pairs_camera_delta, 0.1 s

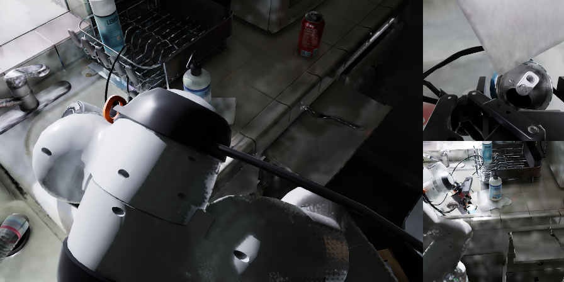R -134 58 1001, 41 31 86, 61 60 -51, 84. Camera 711, -3 -63 -78

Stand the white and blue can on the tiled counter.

position x=-1 y=+0 z=+1 rotation rx=-0.2 ry=+0.1 rz=-0.1 grip=-22
